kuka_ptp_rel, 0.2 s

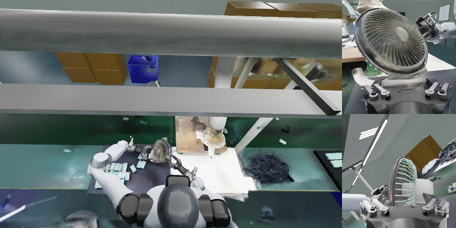R joints -85 63 8 123 53 -7 -18, 378 30 81, 69 72 6, 58 -51 -63, 89. L joints 164 40 -86 -61 -89 -43 80, 429 156 -6, -19 -96 -20, -98 19 0, 88. Camera -62 37 1155, 64 -2 -77, 0 -100 2

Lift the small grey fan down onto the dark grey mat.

R: PTP_REL {A1 -2.00, A2 -1.32, A3 1.18, A4 1.00, A5 0.53, A6 0.80, A7 -0.84}
R: GRIP(89.4)
L: PTP_REL {A1 -0.75, A2 -2.13, A3 0.40, A4 -1.52, A5 0.31, A6 0.16, A7 -1.16}
L: GRIP(89.8)
